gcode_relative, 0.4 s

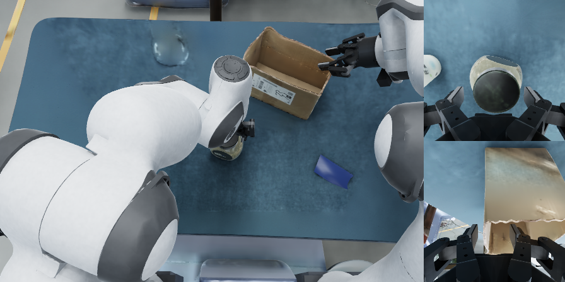R 609 -244 166, 33 62 -71, -87 49 2, 45. L 407 36 100, -2 2 -100, -8 -100 -2, 85. Camera 20 60 1041, 37 1 -93, 0 -100 -1

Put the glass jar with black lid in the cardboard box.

T1 G91 G1 X2.4 Y3.9 Z-5.6 A-0.2 B-0.1 C0.3 S45.0
T2 G91 G1 X0.1 Y-0.4 Z0.9 A-0.1 B-0.2 C0.0 S40.7
